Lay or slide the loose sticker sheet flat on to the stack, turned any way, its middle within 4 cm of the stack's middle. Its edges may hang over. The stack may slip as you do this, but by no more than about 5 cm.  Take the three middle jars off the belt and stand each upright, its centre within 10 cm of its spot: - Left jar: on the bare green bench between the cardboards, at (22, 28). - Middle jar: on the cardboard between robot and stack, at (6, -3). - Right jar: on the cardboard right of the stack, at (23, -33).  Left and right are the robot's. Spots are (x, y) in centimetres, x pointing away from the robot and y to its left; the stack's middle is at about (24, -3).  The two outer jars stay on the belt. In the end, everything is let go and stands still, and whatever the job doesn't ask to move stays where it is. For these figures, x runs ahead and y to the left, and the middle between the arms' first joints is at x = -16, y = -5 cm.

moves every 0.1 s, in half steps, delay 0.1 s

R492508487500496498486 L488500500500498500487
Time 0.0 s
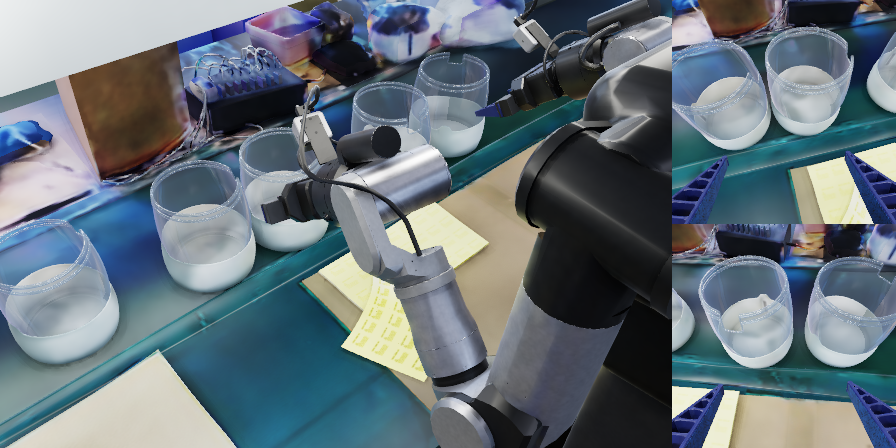C542 R571649503441558556569501572104e643645426 L487649436461557573588500547104e542645343

R481514475497492494486 L478502500498498498487
R462530446494486489479e514496522 L451504501497496496480e437484489
R446538426491480485485e514494532 L429506501495492497486e421478488
R440548413491474481479 L412508498494490499480
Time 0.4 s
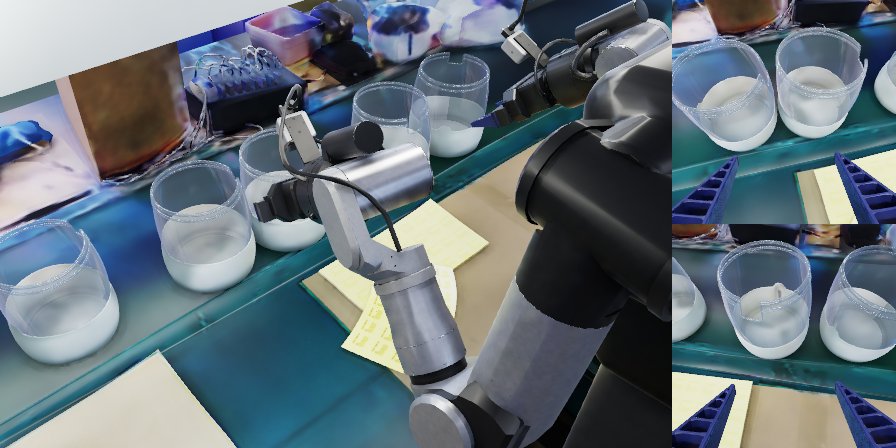C542 R565654495440563549564500577081e643644428 L480650436461559571587500549082e535644343

R436546414492474481485 L409506502495490497486
R433548411491474481479e474492533 L402506499493490495480
R435546410491476481485e473488543 L403506501493490495486e437468524
R440548413492474479478 L402508499493490495480
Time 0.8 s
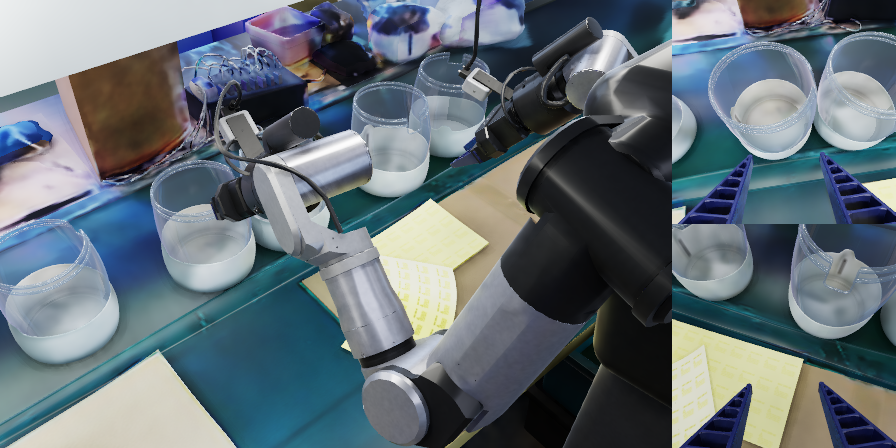C542 R552664477442574534549499587054e639643432 L461651436457563565584500555057e523638347

R435548412491474481485 L404508499493490495486
R438546414491476481492 L411506500495490497493
R442544417492476481500e447478534 L419506502495492497500
R457532443494484487500e465478545 L445506500497494496500
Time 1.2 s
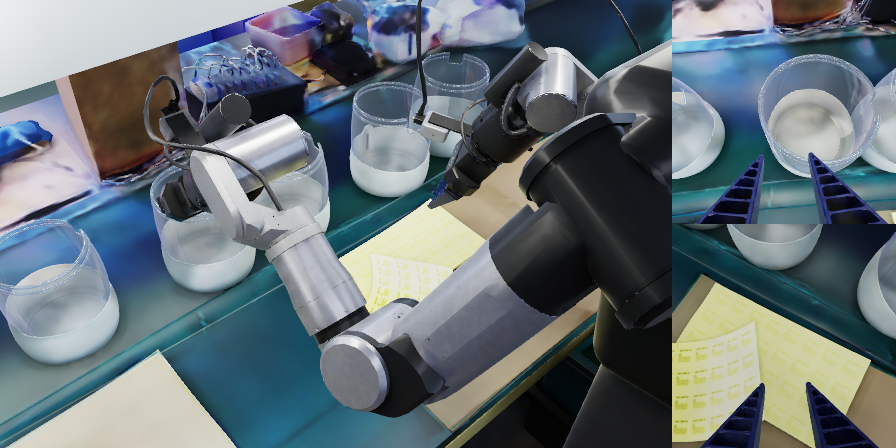C542 R539674458448584518533500595036e628641435 L442653436455567559580500560041e512632352

R476522470498488490500 L465500500500496498500
R489510486499494496500 L484502501
R495502493 L494498501
Re502496510
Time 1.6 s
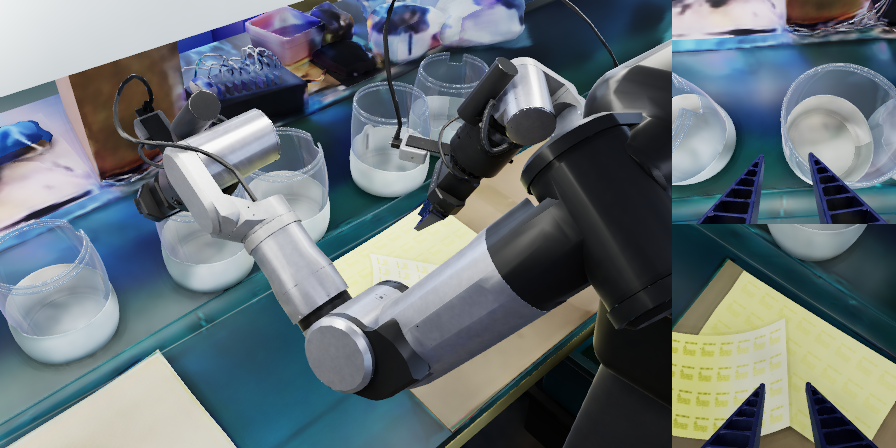C542 R534677452452587513526500597036e624639440 L436654436454568557578500562041e509628355

Re502496510
hold
hold
hold
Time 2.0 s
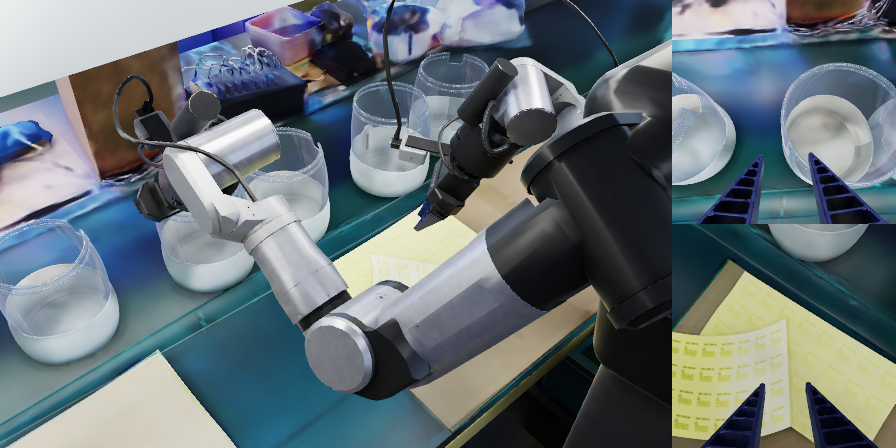C542 R534677452452587513526500597036e624638441 L436654436454568557578500562041e509628355

R500520502 L493508507
R500538502 L486516513
R506574501e527500515 L476538527
R506598499e530500517 L466554539498500498500
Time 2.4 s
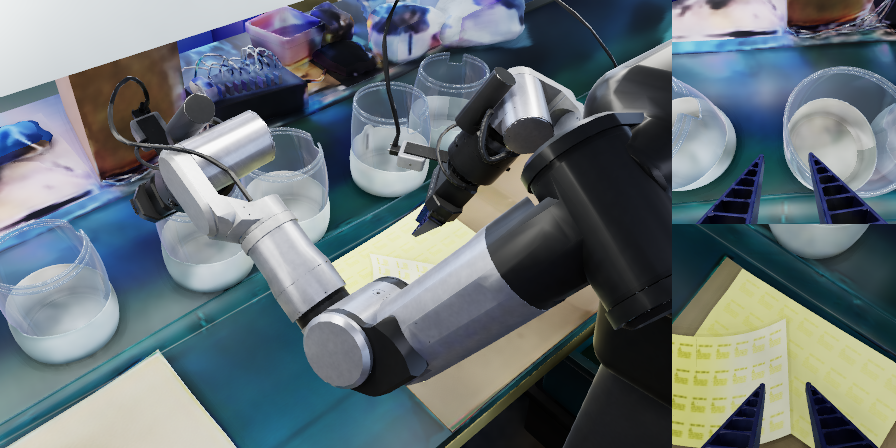C542 R533683452451586513526501597036e625639440 L433656438454567558578500562041e508627357

R510588500 L469558542
R508566499 L471554540
R504544501 L481542530
R504532499e503492518 L487532521
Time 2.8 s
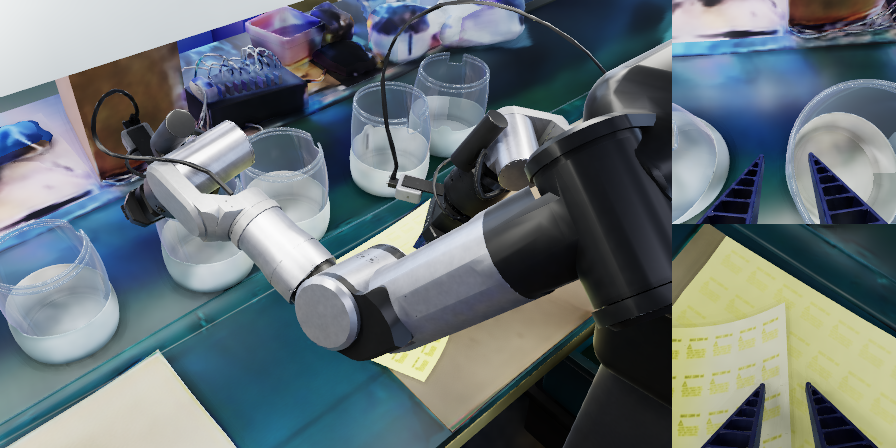C542 R534698453451586513526500597036e629639442 L426666446454568557578500562041e506623364

R502514498500498500465e502492520 L496516511498500500460
R502504502502498500465 L503508504498500498460
R500500498500500500480 L502504502500500500474
R500500498500500500493 L502504502500500500493
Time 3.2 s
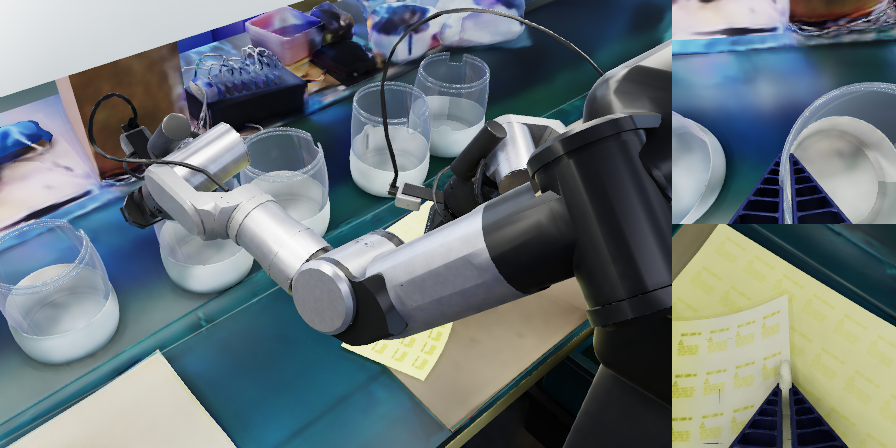C542 R534701452451586513526500597008e630638443 L425668448454568557578500563008e506621367

R500500498500500500493 L502504500500500500493
R500500498500500500493 L502504502500500500493
R500490500 L502480502
R500480500 L502456500
R498474502 L496436503
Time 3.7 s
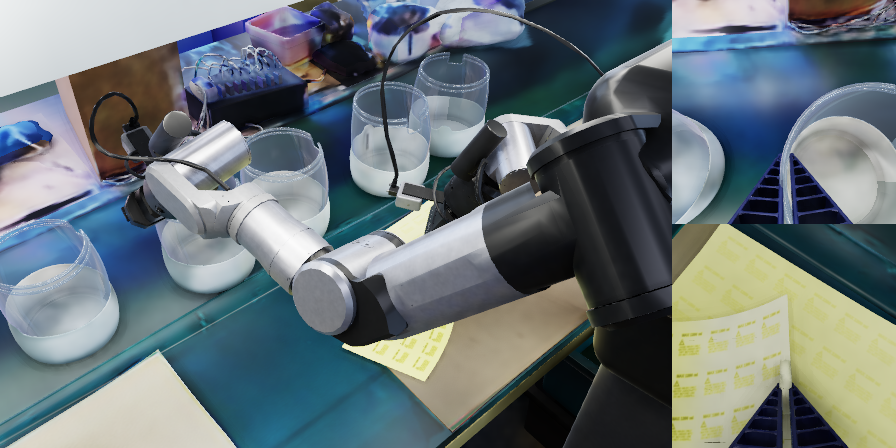C542 R534700452452587513526500597008e630638444 L426667448455569556578500563008e506621367

R498474502e497486527 L493430505
R498484502e496488525 L495454505
R499494504 L492476503
L496490501
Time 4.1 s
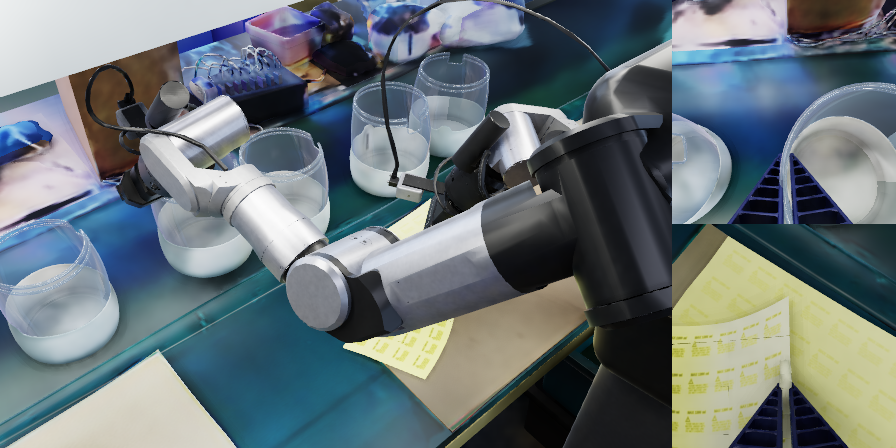C542 R534696452451586513526500597008e630637447 L426658449455569557578500562008e504620367

L494490501
L494490501
L494490501
L496492501
L498494500
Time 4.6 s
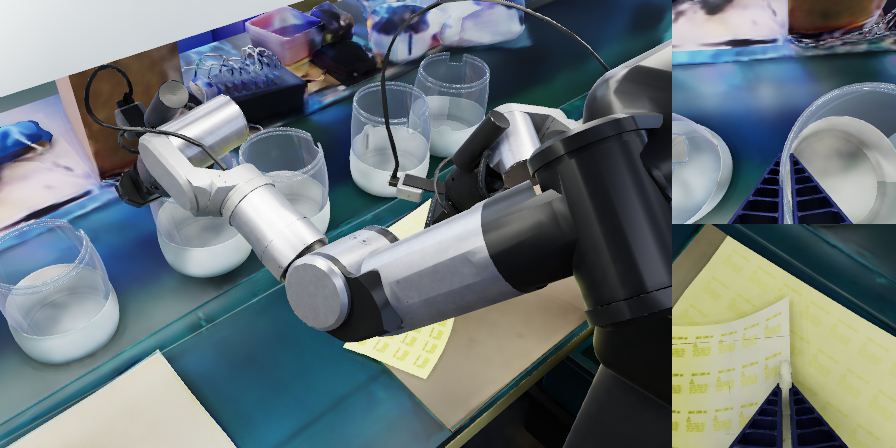C542 R534696452451586513526500597008e630637447 L425658448454569557578500563008e504619367

L498496500
hold
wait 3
R503500504500502500493 L509500484
R506500509500506500493 L519500470
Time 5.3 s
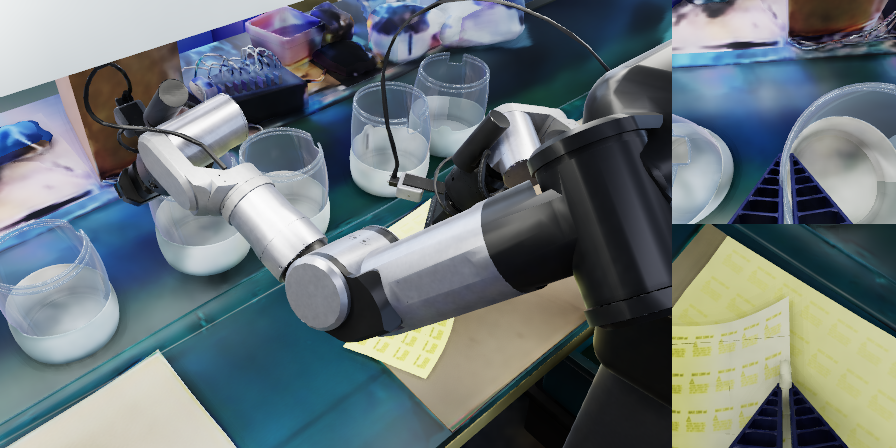C542 R534696452452586513526500597008e630637447 L425657448454568557578500563008e504620365

R514500520500514500493 L539504436
R521500529500520498493 L555502411
R527500538500524498493e514498510 L563504397
R530500543500528500493e518498509 L565500397
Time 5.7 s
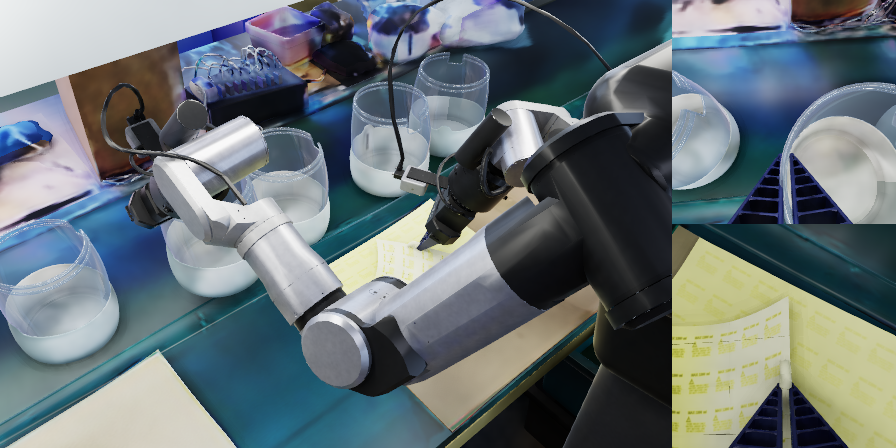C542 R537696457454587518537500593008e631637447 L434657434454568557578500563008e509628353

R531500545502528500493 L566500394
R530502543500530500493 L566500394
R533502545498530500493 L564502395
R533502545500530500493 L564502395
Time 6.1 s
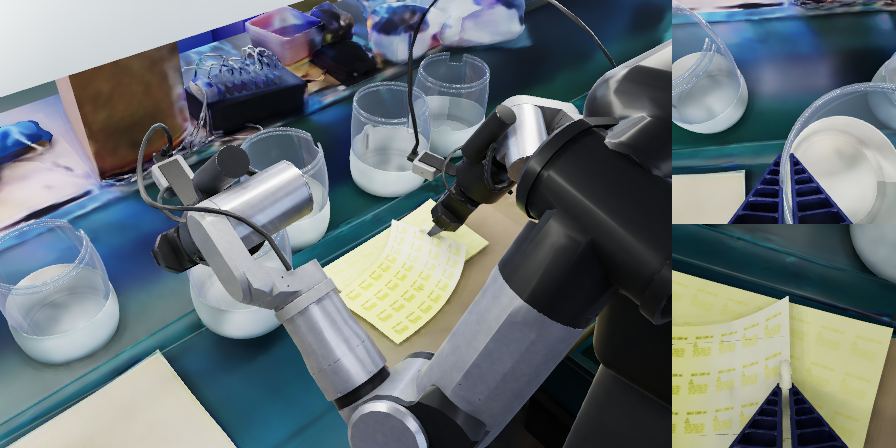C542 R544696467459587528556500583008e634637447 L447657412454568557578500562008e520636334

R530502541500526500493 L553512413
R526506534498522500493 L539520434
R521512529500516500493 L522532465
R518518521500508498493 L508542486
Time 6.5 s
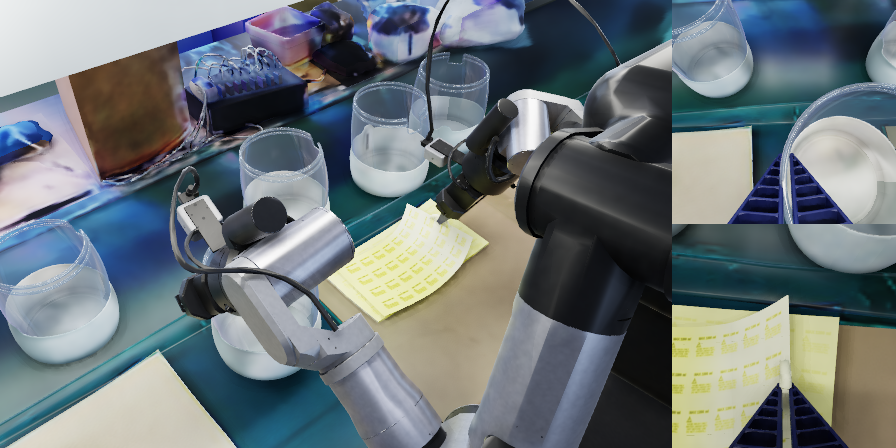C542 R549696475464586535569500572008e636637447 L457659396454568557578500563008e532638321

R513520514e508496511 L504538497
R510518510e508496511 L506530497
R505510503502500500528 L504516499500500498533
R502504500500502500528 L504510499500500498533
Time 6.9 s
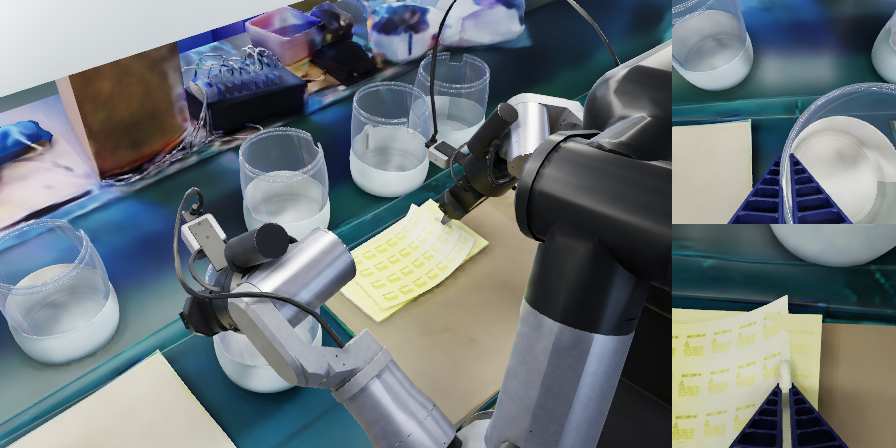C542 R551699478465587536571500571012e637637448 L457664396454568557578500563012e536639320

R502502498500502500520 L504508499498500498524
L506508499498500498506
L506508499
L506508499
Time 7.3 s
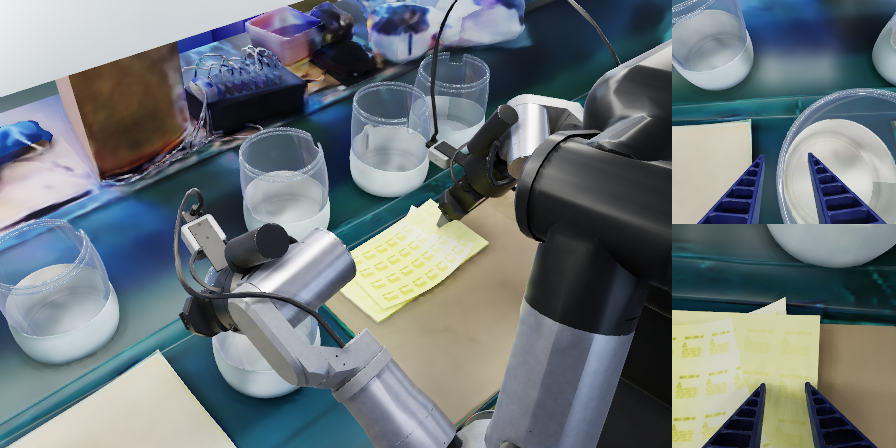C542 R551700478465586536571499570035e637637448 L457665396453568557578500563040e536639320

L504508497
R500486500 L502486498
R500472500 L502466500
R499438518505502505500 L498438511
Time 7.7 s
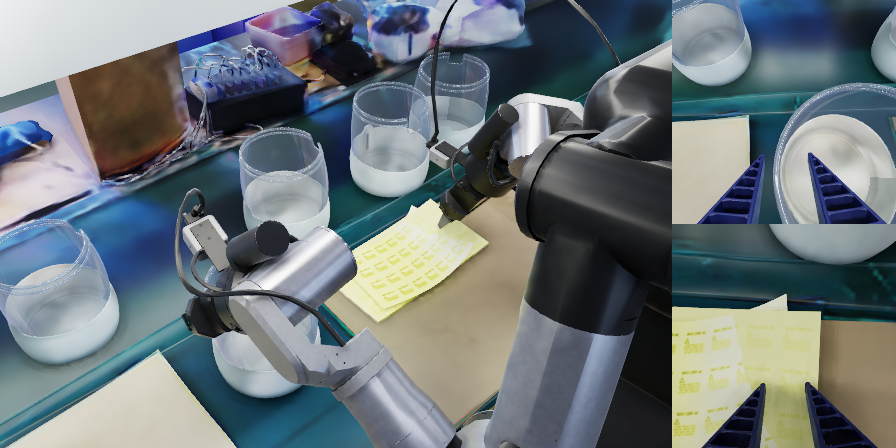C542 R551698477466587536571499570035e637637448 L458664395454569556578500563040e535639320

R502414534508502509500 L499430518502502500500
R504400542510504510500 L502450555502508502500
R504396546514506512500 L503476583500510502500
R501398553515506514500 L512496610500512500500
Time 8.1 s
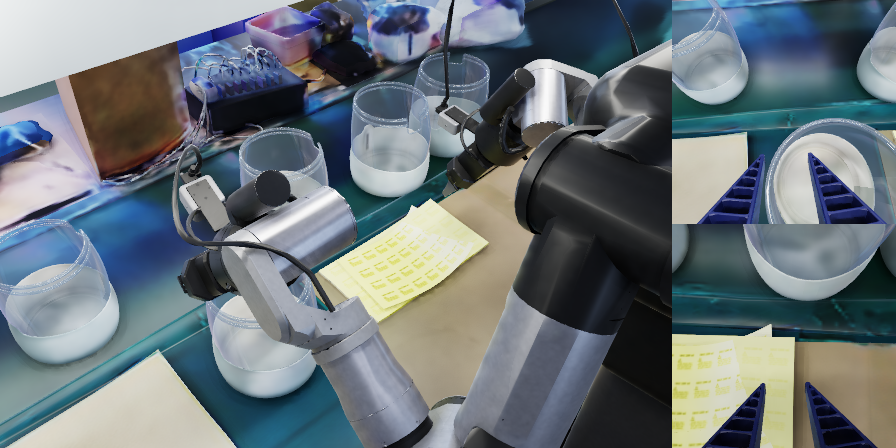C542 R553681483462583542573499568035e639634453 L458653403456569558579500561040e527637325

R501402559512506512500 L512498622500514500500
R495414574512506512500 L515500629500516500500
R489424585512504512500 L515498627500514500500
R487444596510504508500 L515500627502514500500
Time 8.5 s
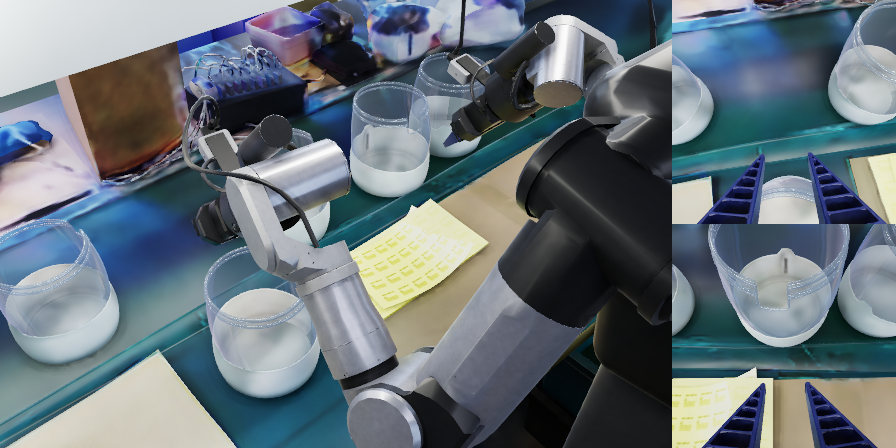C542 R552663496457575550576500565035e639630459 L460653427462569561585500553040e519636341

R482458605509504506500 L513500628502514500500
R482472605507506505500 L514500623500514500500
R482478601505506505500 L514498619500514500500
R487486572505504503500 L510500588500510500500
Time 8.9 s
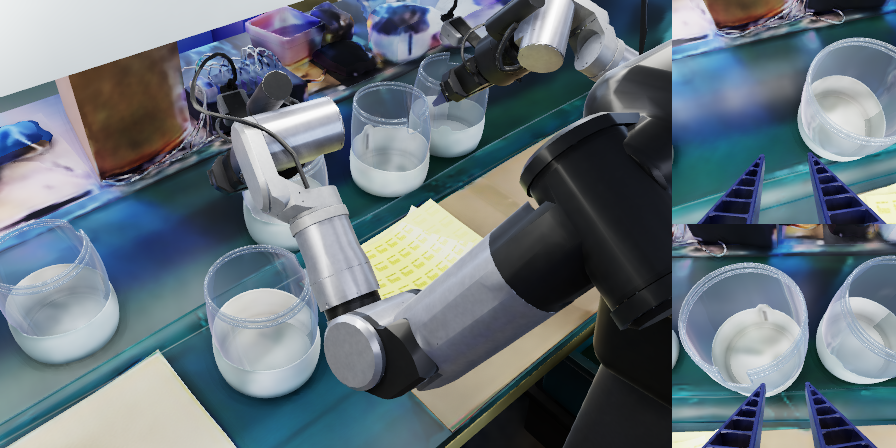C542 R548655517455570555577500564035e637624465 L463653453468568566590500544040e514632358

R494490548 L506500558500506500500
R498494523 L501502526
R500494510 L499500508
hold
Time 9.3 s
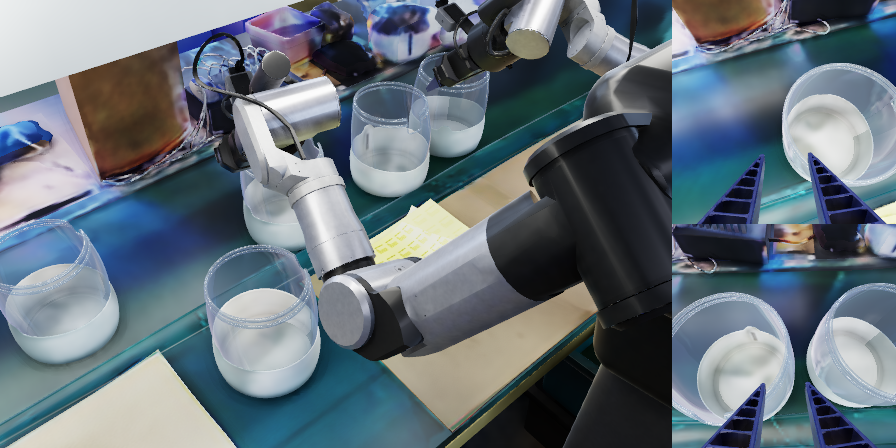C542 R547654525455569557578499562035e635621467 L464653464471568567591499541040e513629366

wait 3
R494508509 L496508509
R489518516500500502500 L491516518
R477536529500500502505 L486536535
R469550542500500502505 L480550548
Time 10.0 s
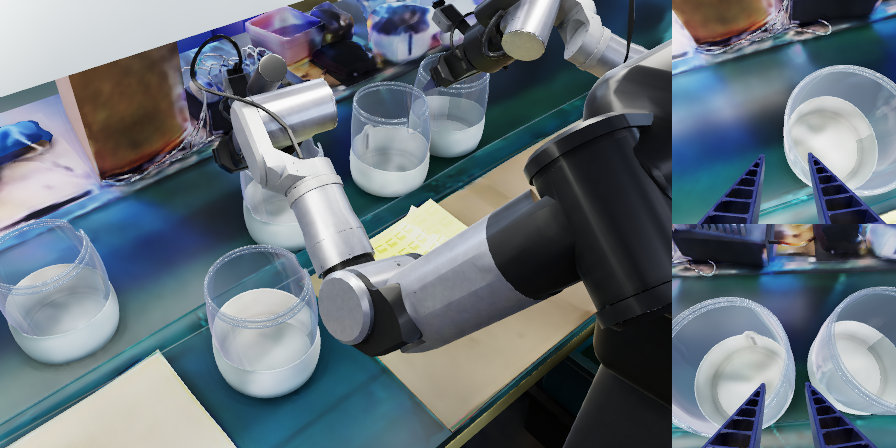C542 R545656528454568557578500563036e633621467 L462656467470568567591500541040e513628368

R469554542 L483556550
R471552540 L482552546
R477540531 L486538535
R486528523 L490528524
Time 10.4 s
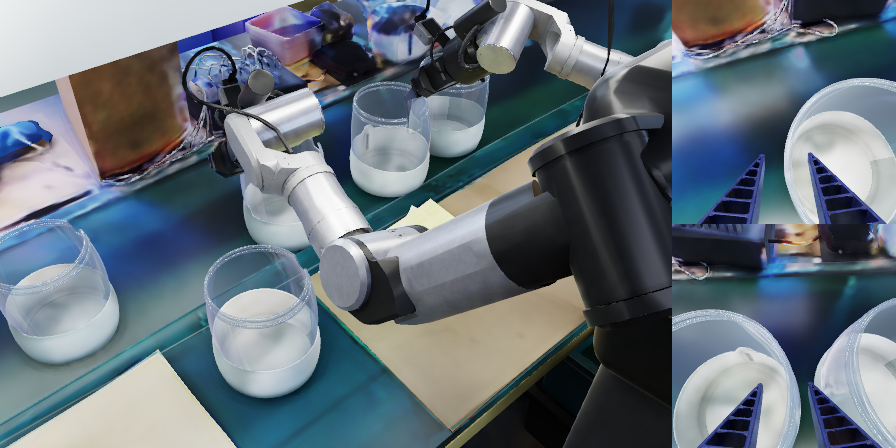C542 R538666536453567557578501563039e627620466 L458666476470568567591500540040e513624376

R492514512500500498461 L496514513500502500460
R496504501500500500461 L503506504500502500460
R498500498500500500476 L502500500500500500475
R499500496500500500493 L502502500500500500493
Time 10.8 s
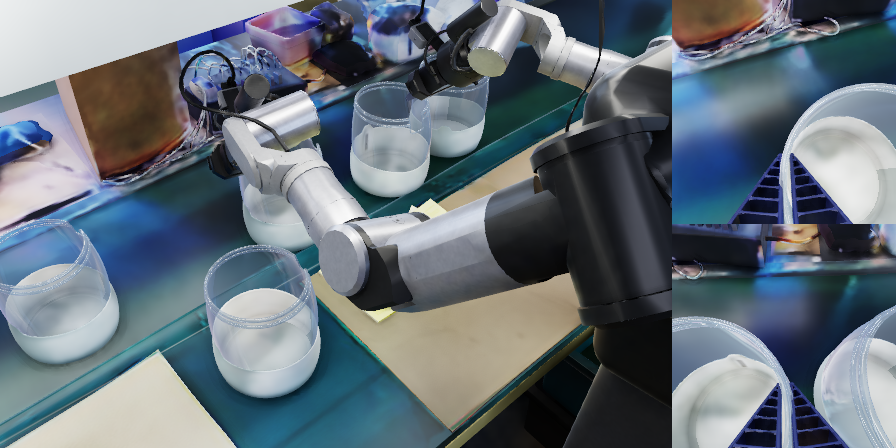C542 R537668538454568557578500562009e624619466 L457668479471568567592500540008e513622379

R500500498500500500493 L502500500500500500493
R500502498500498500493 L502500500500500500493
R500478498 L502478500
R502456500 L500456500
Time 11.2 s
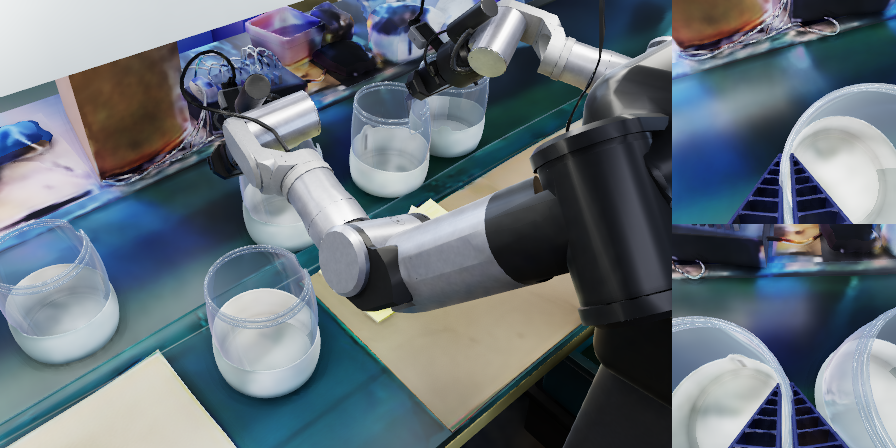C542 R537668538454568557578500563009e624619467 L458668478471568567592500540008e513622378

R496438503 L495436505e479482498
R493432505 L495430507e480480500
R495456505 L499456506
R497478505 L499480506
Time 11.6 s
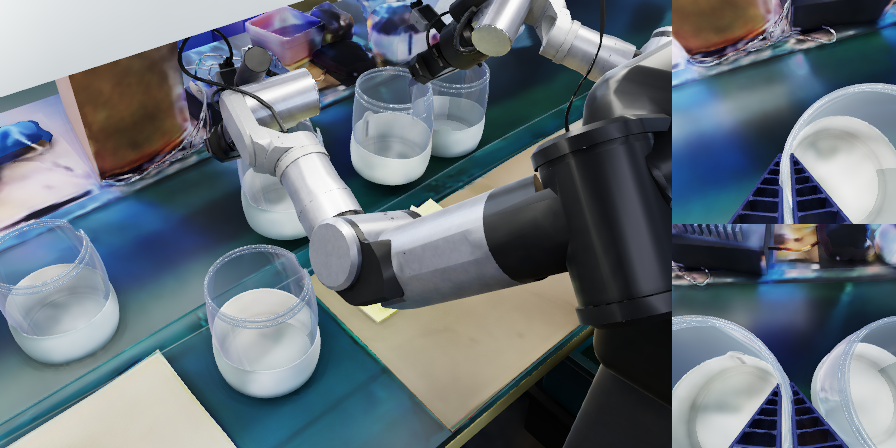C542 R537659537454569557578500563008e624617469 L458659478471569566592500540008e511620378

R498492502 L498492502
R498492502 L498492502
R498494502 L498492502
R499494504 L498492502
R499494504 L498494502
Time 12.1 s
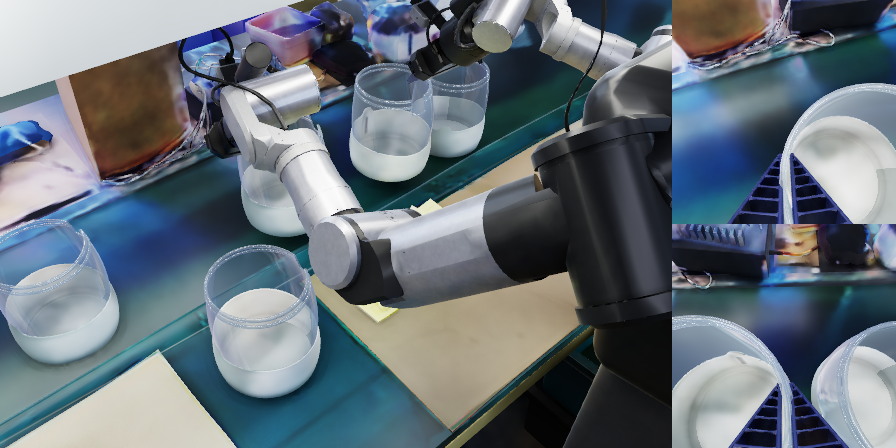C542 R537658537454568557578500563008e624616469 L458658479471568567592501540008e511620378

R500496502 L498494502
L498496500
hold
hold
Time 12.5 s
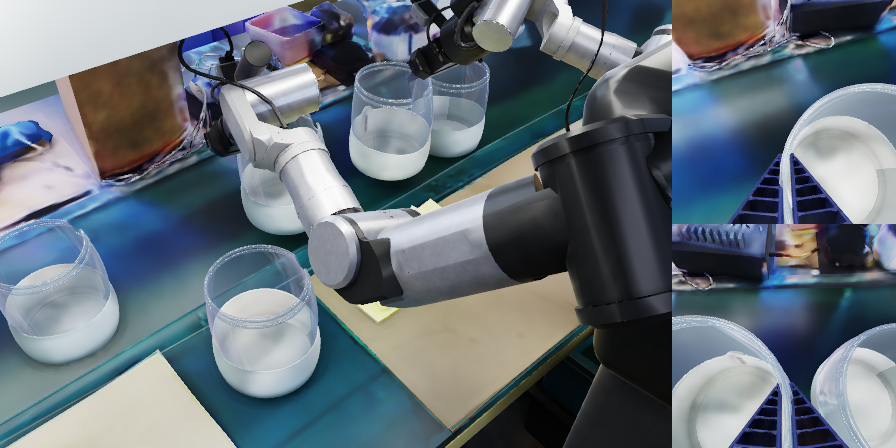C542 R537657538454568557578500563008e625616469 L458657479471568567592500540008e510620378

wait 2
R509500494 L517500491500506500493
R518500487 L534500484500510500493
R541504470 L565502468498520500493
R557502455 L592500457498530500493
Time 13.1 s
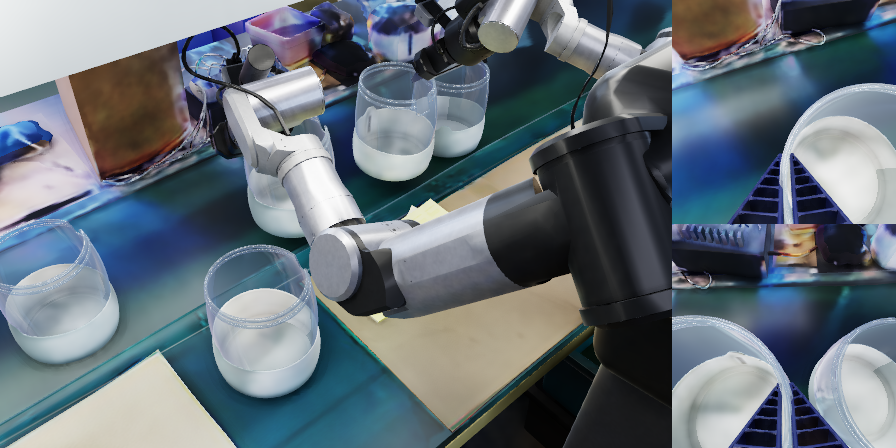C542 R540657536454568557578500563008e628618469 L463657476475568569594500534008e511623374

R572502448 L605502450500536500493
R576500446 L606500448500536500493
R585504452 L608502446500536500493
R586504458 L610502447500536502493
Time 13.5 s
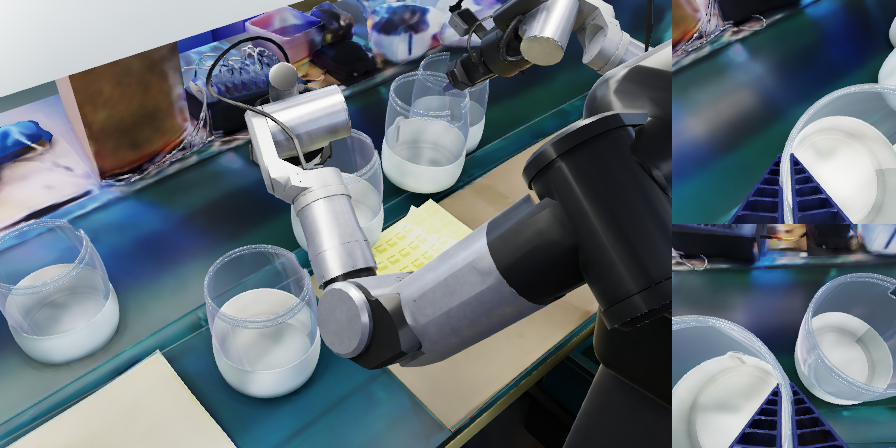C542 R555657526454568557578500563008e644623465 L484656466493568573600499510008e513630362

R592502467e585516466 L610504445498536502493
R592502471e584510460 L612502447498536500493
R596502479 L610502447500536500493
R596502482 L612502445500536500493
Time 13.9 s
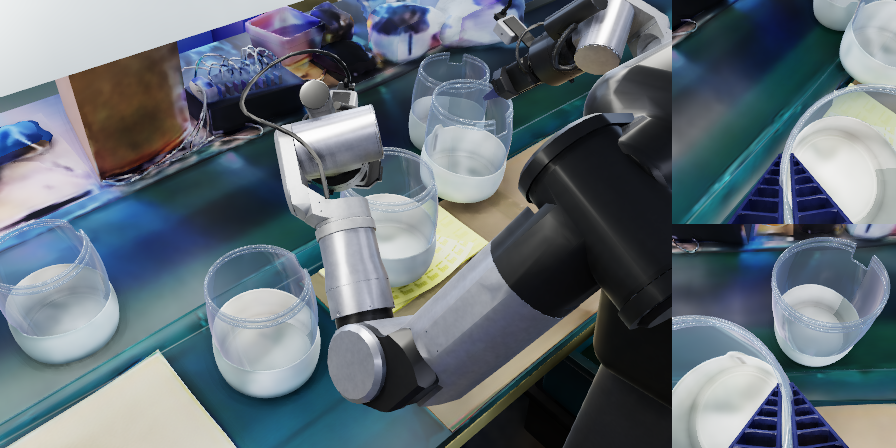C542 R574657519454568557578500563008e662625459 L507656455512568572599500483008e516635351

R596502482 L612504443498536500493
R598504482500502498493 L612502445500538500493
R589508486 L610504445500536500493
R577512488 L610504445498536498493e522512478
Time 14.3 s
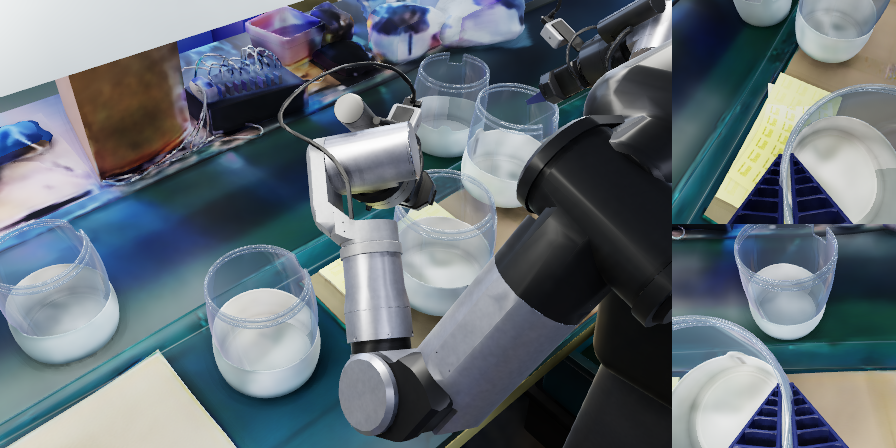C542 R594657516454568557578500563008e680621450 L531656444531568567591500458008e519637343

R547524491 L589512455498530498493
R526536495 L567520467500520500493
R509536496 L537532481500510500493
R506534497 L515538495
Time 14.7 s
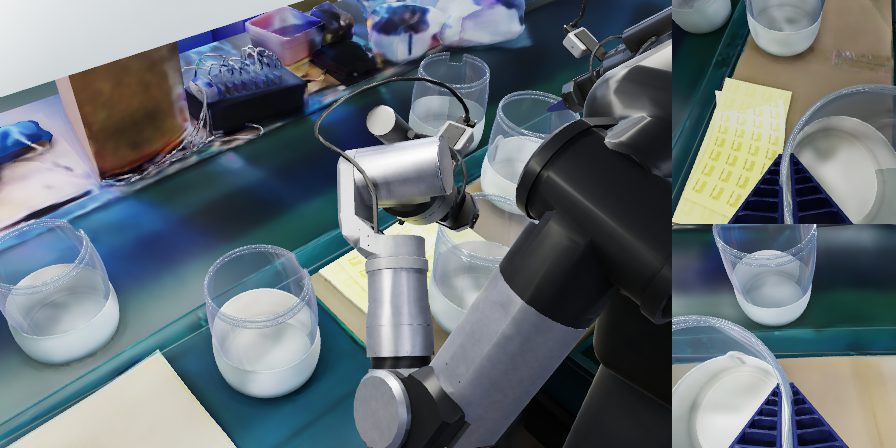C542 R602661515454568558578499563008e687619443 L546659436542568559581500442008e523638338

R502526498 L504536499
R501524496e494514487 L506528497
R501516496498502500533e494512489 L504516499498500498533
R501508496498502500533 L504508499498500498533
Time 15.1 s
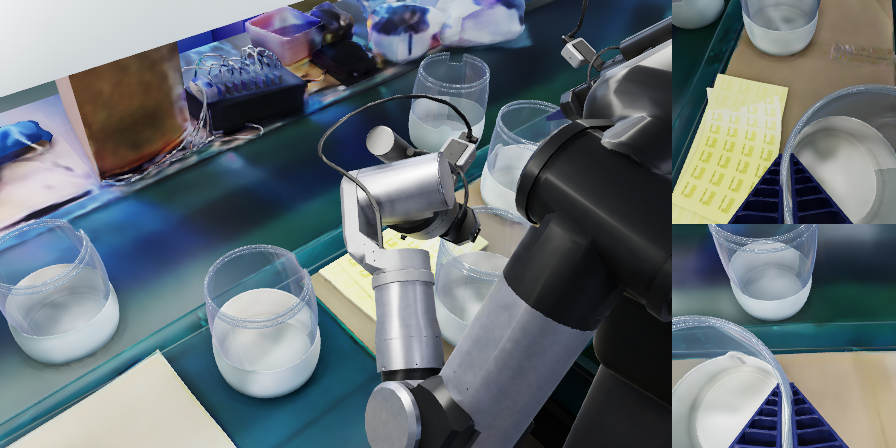C542 R602665515454568558578499562012e687621441 L547664435543568559581500441012e526639336

R502506498498500500523 L504504499500500498524
R501508496498500498506 L504504497500502500506
R504508497 L502506498
R504508497 L502506498
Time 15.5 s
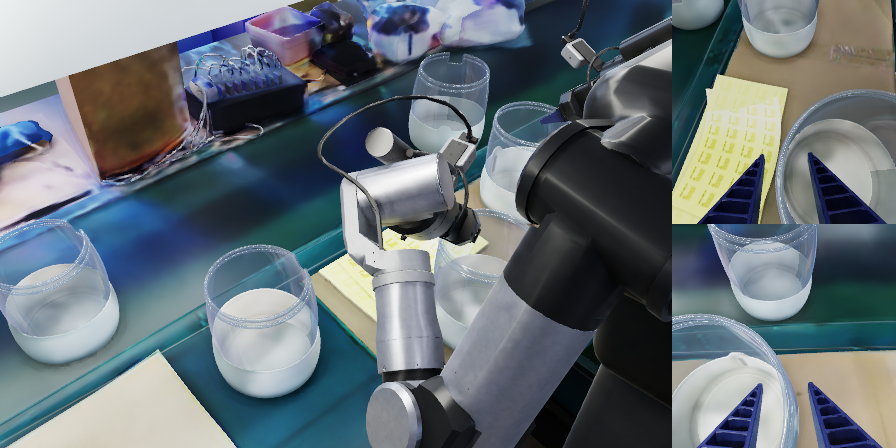C542 R602665515454568558578500562040e687622440 L547664436543568560581500441040e526639336

R502506498 L502504498
R502488498 L502486498
R502468498 L500468500
R502428498502500502510 L494430499500500500510
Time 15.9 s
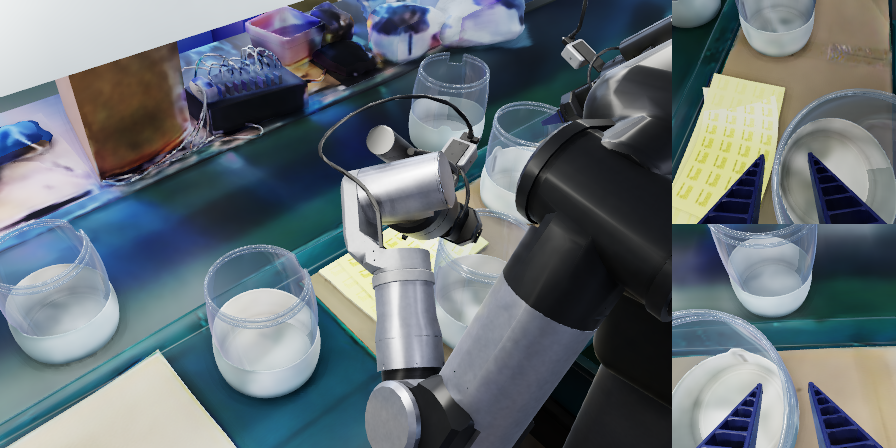C542 R603665514455569557579500562040e687621441 L548663435544568559581499441040e525639337

R505406493502500502510 L491406494500500500510
R505420495502498500516 L487422494505500503516
R505446495502498500511 L486450492503500504511e458472502
R504474497502500500506e500498500 L493476495500500502506e468478494
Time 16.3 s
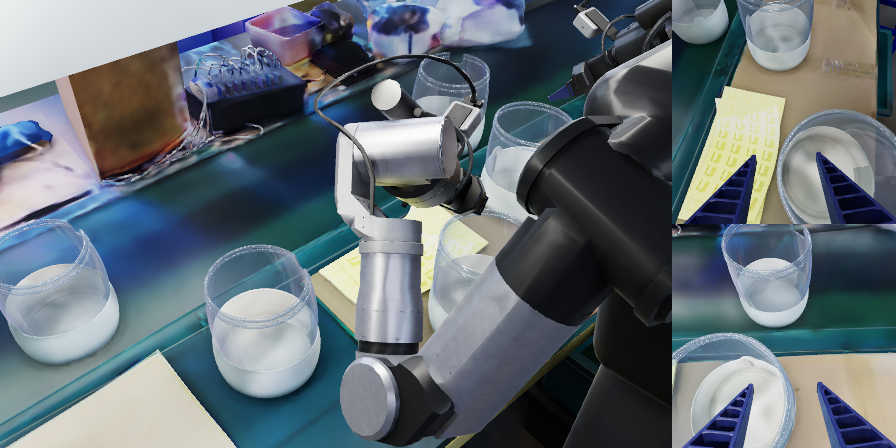C542 R604650513455569557578500562057e689615446 L547648433544568558581499441056e519636342

R502492498e497506496 L496492501
hold
hold
hold
